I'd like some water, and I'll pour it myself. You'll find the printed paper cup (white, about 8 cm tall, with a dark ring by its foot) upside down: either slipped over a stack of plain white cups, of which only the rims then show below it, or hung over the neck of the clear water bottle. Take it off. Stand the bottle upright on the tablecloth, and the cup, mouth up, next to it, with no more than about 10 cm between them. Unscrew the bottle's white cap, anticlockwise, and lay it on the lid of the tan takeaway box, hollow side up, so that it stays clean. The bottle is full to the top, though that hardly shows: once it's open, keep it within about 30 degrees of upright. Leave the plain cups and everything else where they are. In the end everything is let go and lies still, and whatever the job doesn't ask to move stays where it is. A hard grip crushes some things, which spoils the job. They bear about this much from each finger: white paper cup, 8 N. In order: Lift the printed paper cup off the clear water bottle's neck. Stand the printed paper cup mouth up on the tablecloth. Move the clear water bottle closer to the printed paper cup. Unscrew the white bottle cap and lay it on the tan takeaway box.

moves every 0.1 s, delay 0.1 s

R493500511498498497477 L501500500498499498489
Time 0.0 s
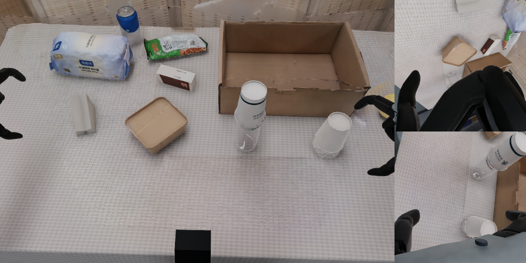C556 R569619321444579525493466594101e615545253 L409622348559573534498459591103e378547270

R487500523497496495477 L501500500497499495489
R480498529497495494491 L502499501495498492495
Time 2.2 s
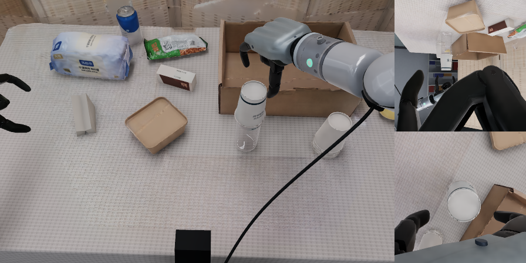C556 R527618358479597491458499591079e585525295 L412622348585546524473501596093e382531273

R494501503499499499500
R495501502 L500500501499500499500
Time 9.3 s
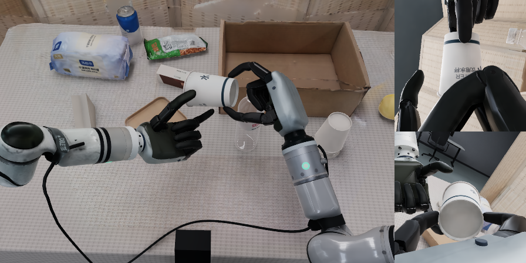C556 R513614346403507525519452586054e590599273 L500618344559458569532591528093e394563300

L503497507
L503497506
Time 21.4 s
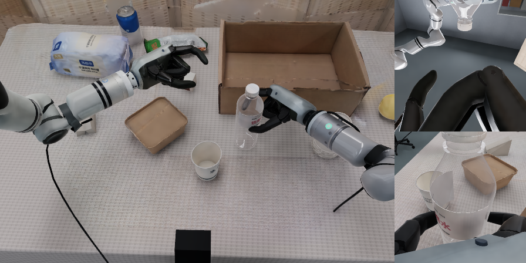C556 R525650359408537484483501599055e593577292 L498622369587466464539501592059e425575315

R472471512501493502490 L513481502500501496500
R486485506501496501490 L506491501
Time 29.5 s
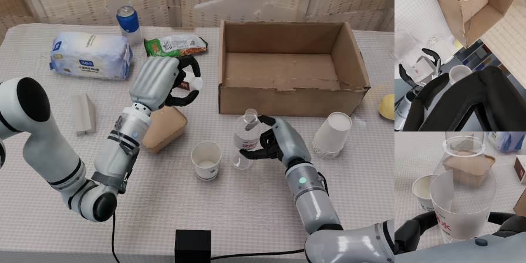C556 R523655345411536528530500595055e588595281 L495629365587545520518434573026e437581314

L490512499510502516490
L490513499510502516490
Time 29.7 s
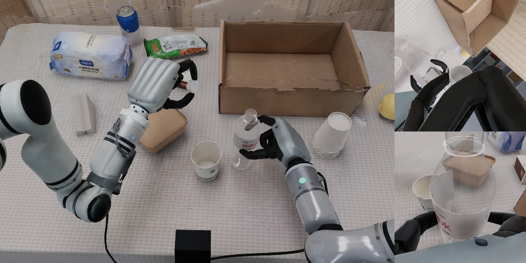C556 R523655345411536528530500595055e588595281 L494630365583552522524432569026e437581314

L490513498510502517490
L490513497510502517490
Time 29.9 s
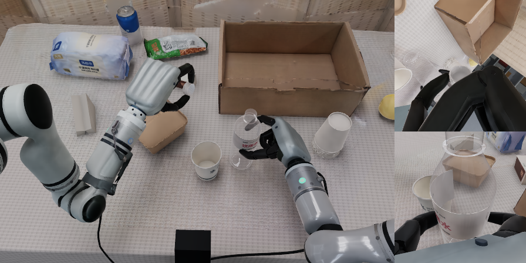C556 R523655345411536528530500595055e588596281 L491633365575561526536430562026e437582314

L490512498509502517490e493504497
L490513498509502517490e492504497
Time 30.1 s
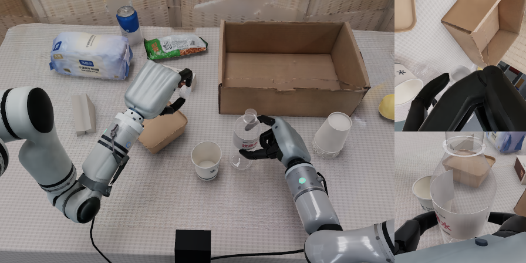C556 R523655345411536528530500595055e588596281 L489636365567568531545431556026e436583313

L490512499509502516490
L490513498510502517490
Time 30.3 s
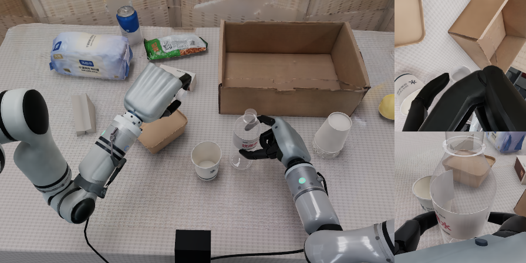C556 R523655345411536528530500595055e588596281 L487638365559573535554432551026e436584313

L491513497509502517490
L490513498509502517490
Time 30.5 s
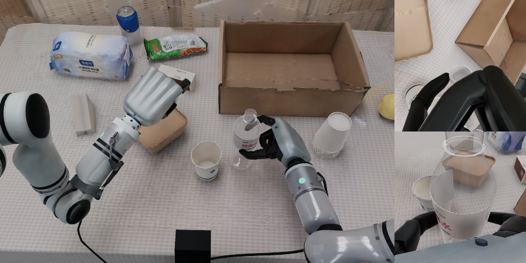C556 R523655345411536528530500595055e588596281 L485640365550577540562436545026e436584313

L490513499510502517490e495505497
L490513498510502517490e493506496
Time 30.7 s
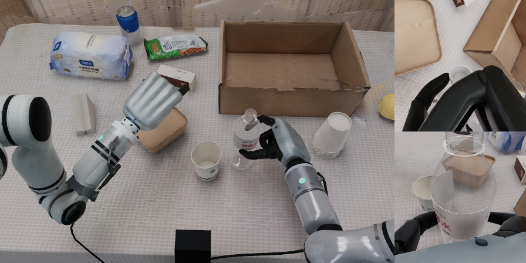C556 R523655345411536528530500595055e588596281 L482642365540579547571441539026e435585312

L490514497508502516490
L490514498509502516490
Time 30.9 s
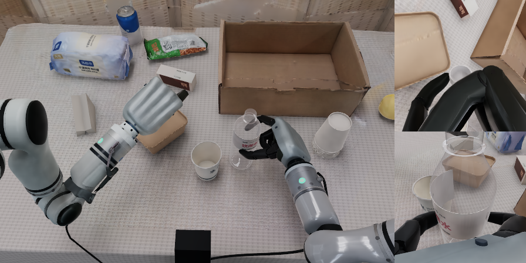C556 R523655345411536528530500595055e588596281 L480644365531579552577447535026e435586311

L490514498509502517490
L490515497509501517490
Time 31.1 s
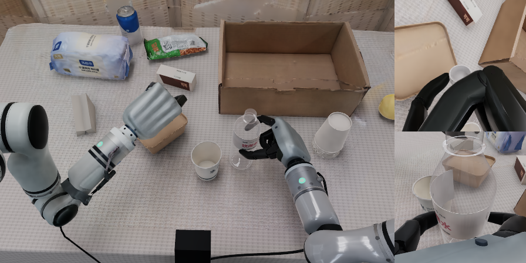C556 R523655345411536528530500595055e588596281 L478647365522579558584454530026e435587311

L490514498509501517490
L490515498509502517490e495506496
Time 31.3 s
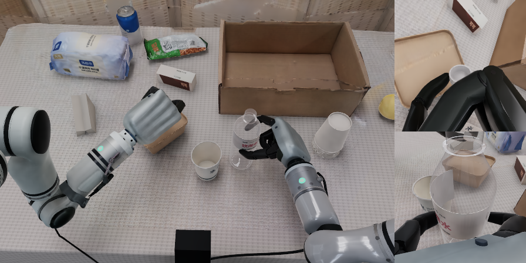C556 R523655345411536528530500595055e588596281 L476649365513576564589463526026e435589310

L490514498509502517490e493505496
L490514498508502517490
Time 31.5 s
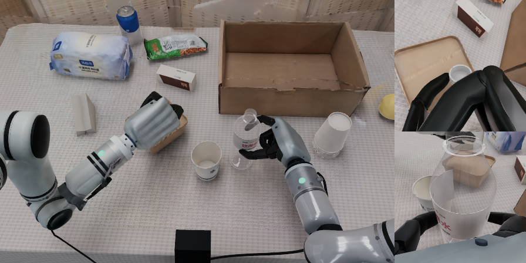C556 R523655345411536528530500595055e588596281 L474652365504572569593472523026e434590309

L490514498509502517490
L490515498509501517490
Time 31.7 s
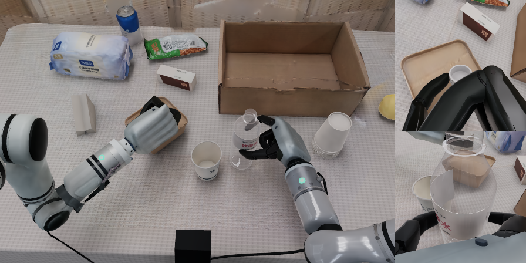C556 R523655345411536528530500595055e588596281 L472654365497566575596482520026e434591308

L490515497508501517490
L493515498506501512490
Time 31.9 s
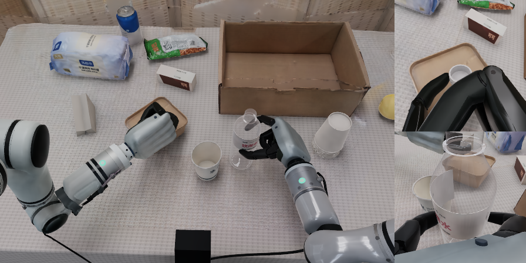C556 R523655345411536528530500595055e588596281 L470656365489560579598493518026e434593307

L495515498503501507490e491509491
L497513498502501504490e490508492
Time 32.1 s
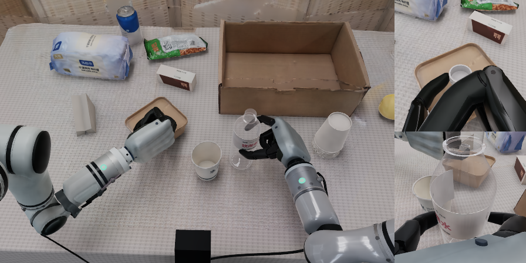C556 R523655345411536528530500595055e588596281 L469659365487557581598498518026e433594306

L498509499501500503490
L499508499
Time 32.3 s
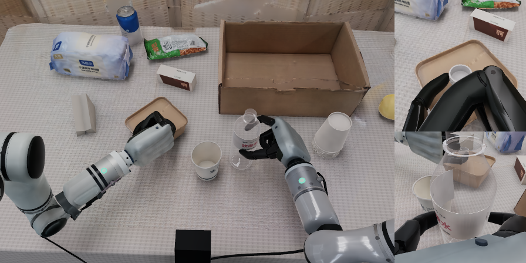C556 R523655345411536528530500595055e588596281 L468660365486556582598500517026e432596304

L501509499
L500509499
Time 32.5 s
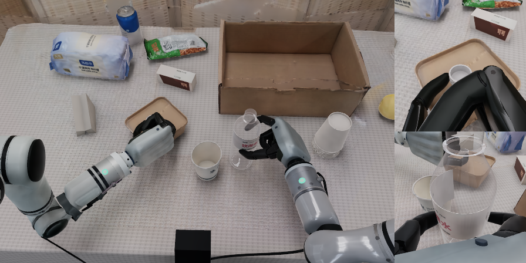C556 R523655345411536528530500595055e588596281 L468662365485555582598500518026e431597303

L500508498
L500507498e493504495
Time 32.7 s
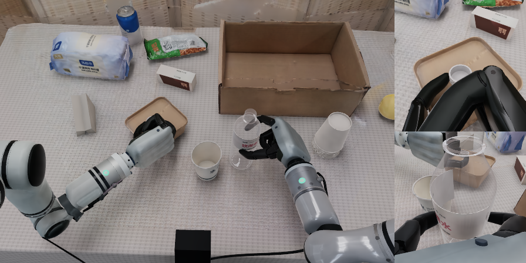C556 R523655345411536528530500595055e588596281 L468663365485555582598500518026e431598302

L501504498e493502497
hold
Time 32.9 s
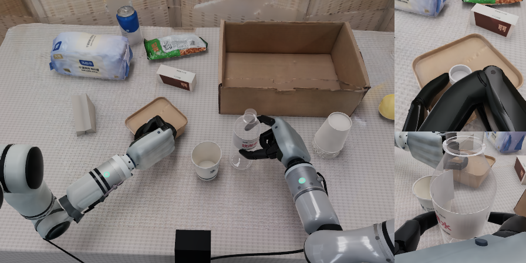C556 R523655345411536528530500595055e588596281 L468664364486556582598500517026e430598302

hold
hold
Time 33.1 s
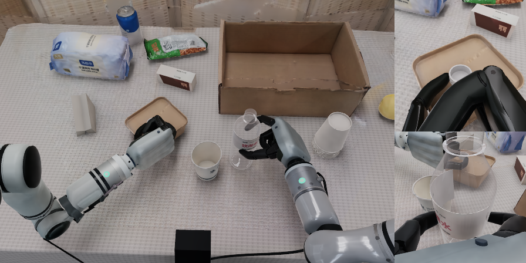C556 R523655345411536528530500595055e588596281 L468663365485556582598500518026e430598302

hold
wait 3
R500500500500500500540 L500501500500500500530
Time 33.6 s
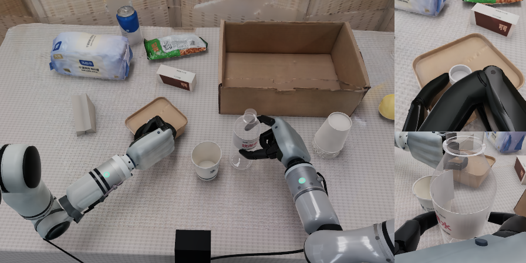C556 R523655345411536528530500595055e588596281 L468664365485556582598500518026e429598302

R500500500500500500540 L500500500500500500530
R500500500500500500529 L500500500500500500521
